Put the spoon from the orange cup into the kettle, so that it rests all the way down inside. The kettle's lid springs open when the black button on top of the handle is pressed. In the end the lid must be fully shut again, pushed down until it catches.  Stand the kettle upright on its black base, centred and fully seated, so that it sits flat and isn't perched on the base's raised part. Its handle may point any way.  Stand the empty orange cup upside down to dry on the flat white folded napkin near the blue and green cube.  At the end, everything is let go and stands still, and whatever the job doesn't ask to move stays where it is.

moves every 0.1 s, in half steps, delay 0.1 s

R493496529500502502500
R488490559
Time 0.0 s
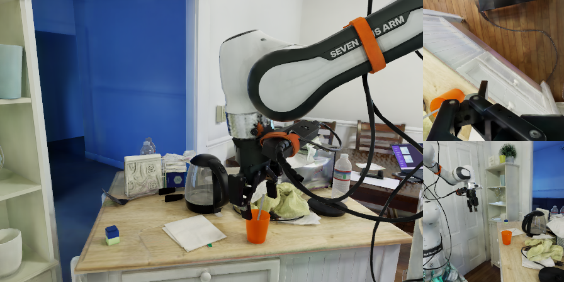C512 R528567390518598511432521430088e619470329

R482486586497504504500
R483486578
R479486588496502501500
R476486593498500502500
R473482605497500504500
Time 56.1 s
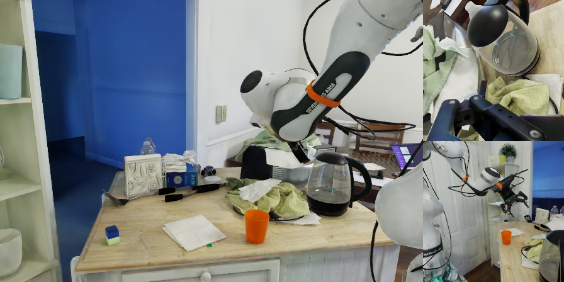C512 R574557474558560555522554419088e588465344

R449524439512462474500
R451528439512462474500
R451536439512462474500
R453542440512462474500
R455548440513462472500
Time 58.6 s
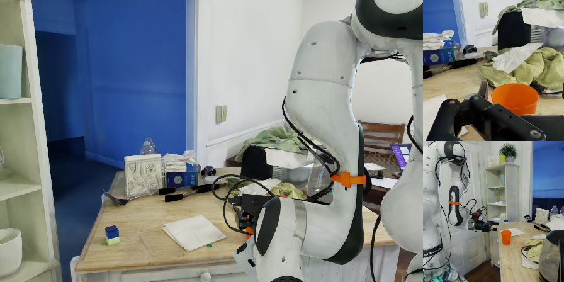C512 R537590441503504600600506497088e573473378

R503540480498492488500
R505538483496492487500
R507534485495496491500
R512528490495498493500
R511522492497498493500
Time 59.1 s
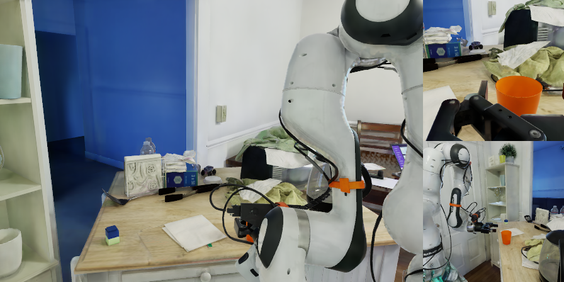C512 R536592439500504600600502500088e570476382

R511520494497498495500
R513520494497500495500
R511518492
R509512493
R505506497
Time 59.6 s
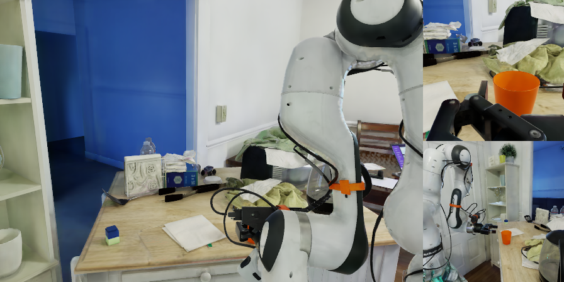C512 R537595438499505600600500501088e569477383

hold
hold
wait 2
R500524514
R498552526
R496574536
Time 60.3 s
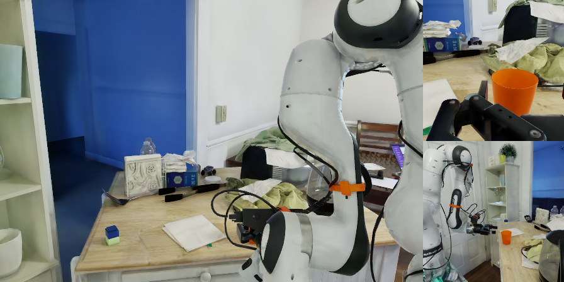C512 R538595439499504600600499501088e569478385

R496584550
R496586560
R495568566
R493548568
R491532565
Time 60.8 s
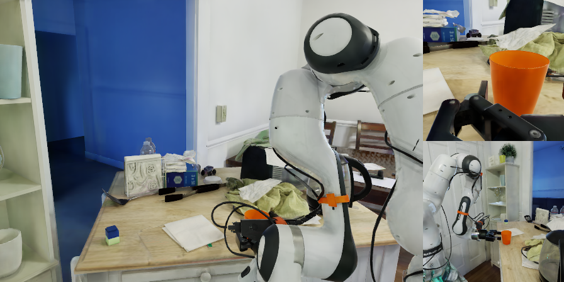C512 R538608450499505600600498501088e565488398

R491522565
R492516547497500504460
R493514529496500501460
R491512515494500501460
R493512507494500501460
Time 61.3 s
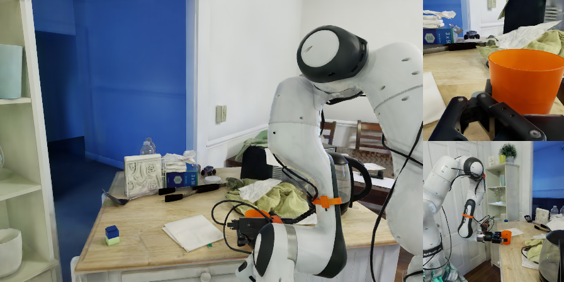C512 R538609457499503600600500501072e565491402

R493512507494500501460
R493512505494500499460
R493512505494500499460
R495510503
R498510502
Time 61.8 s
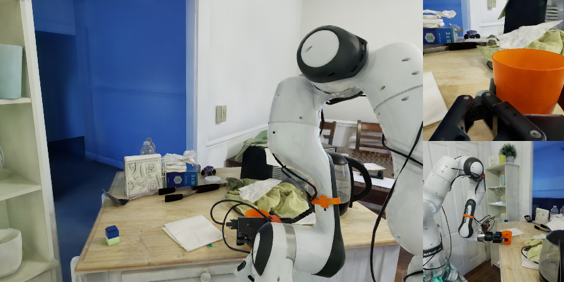C512 R537609457500503600600500500068e565491402

R498510500
R500510500
R500472498
R500436498
R501398496
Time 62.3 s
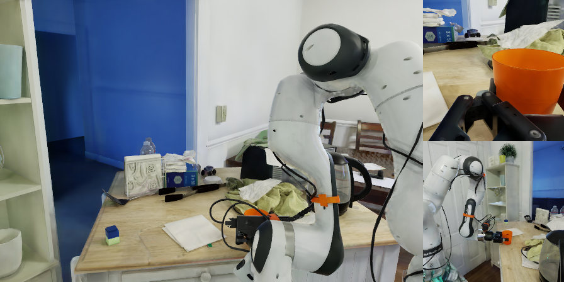C512 R536609458499506600600500501068e567488398

R507362493
R516374490506500499490
R522402487508500499490
R527436486509502497490
R526462488509504497490
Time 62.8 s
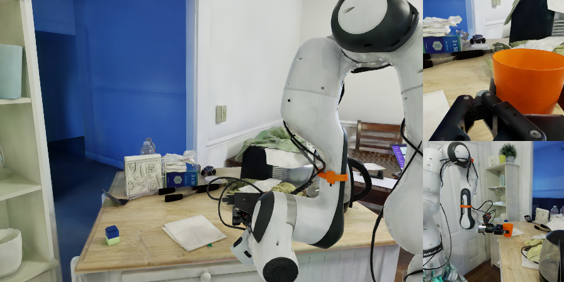C512 R534596459497508600600501503068e573476386

R524474492506506499490
R519478493506506499490
R515478494506504499490
R511478496506502499490
R507484497
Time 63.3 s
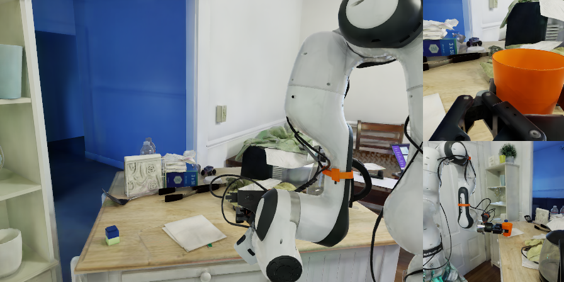C512 R536594458499507600600500501068e574475382

R504490501
hold
hold
R498504502
R498504500
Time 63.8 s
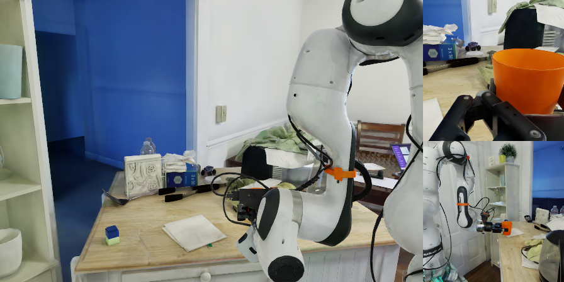C512 R537591458499505600600500501068e574474381

R498504500
R498504500
R498504500
R498504500
R498504500
R498504500
R467504503500500512490
R438506508500500524490
R425506510501502531490
R413510512500504538490
R407514511499504542490
R414516508499504540490
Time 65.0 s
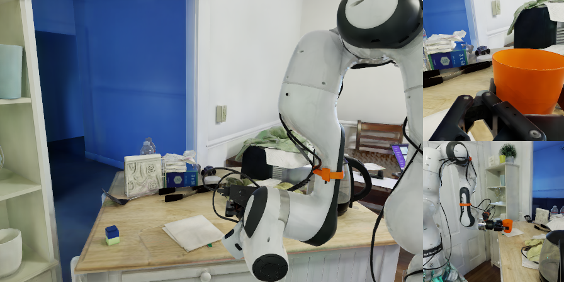C512 R525590459498504600599514502068e571476384

R411518510499504542490
R409518511499506542490
R417518511499506540490
R413518512499506540490
R409518511499504544490
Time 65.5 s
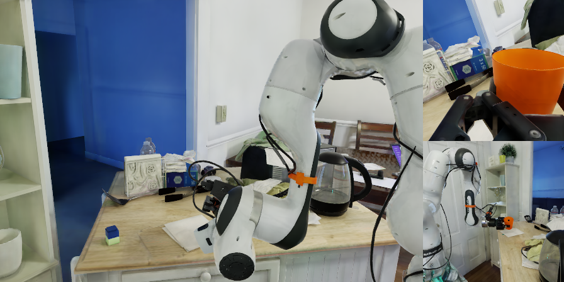C512 R510591461498504600593536501068e566482390

R415516510499504540490
R411516510499504542490
R407516511499506542490
R415516510499506540490
R440516508499506569490
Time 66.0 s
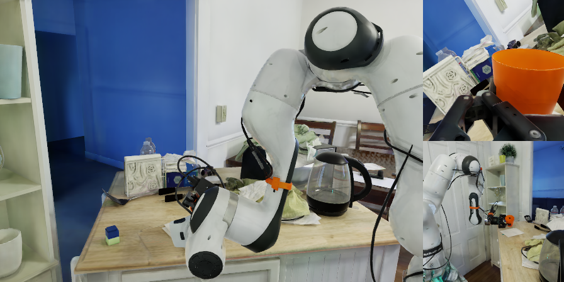C512 R494591462498504600582557500068e561487394

R467516505498506599490
R486514502498506621490
R494510501498506633490
R495508503500506638490
R495506505499504640490
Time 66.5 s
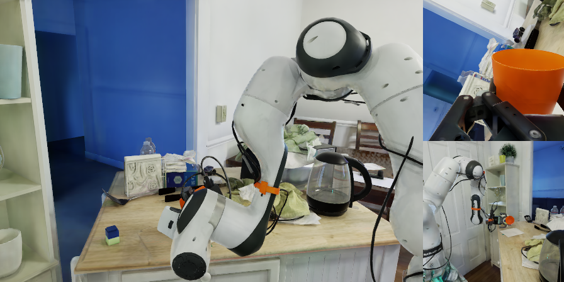C512 R491593462500504600527596496068e559491398

R493506505501504642490
R493506505501502642490
R493508503501502642490
R493508503501502640490
R494508501499502640490
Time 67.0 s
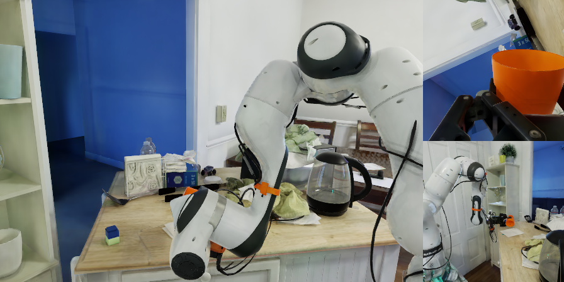C512 R491592463501504600443582497068e561493401

R494508501499502640490
R494508499501502640490
R496508499501502640490
R496536499502500600490
R496560499500498559490
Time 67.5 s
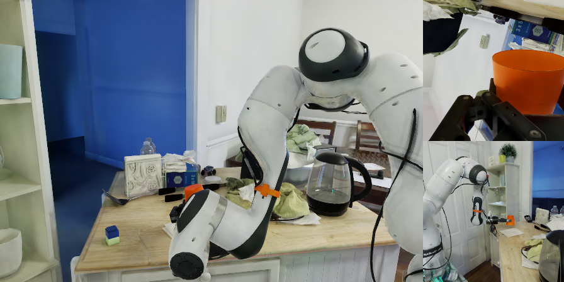C512 R490592463501504600401512500068e563497406

R496560499501498529490
R494564501502498514490e489564543
R489558502503498509490e487566540
R488556502501498506490
R491552505
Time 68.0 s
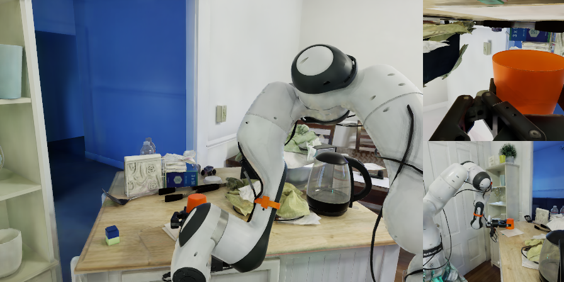C512 R491601462500504600400502500068e562503411

R493544505
R493536507e498546526
R493530505503496505490e500544524
R493530505
R495532503
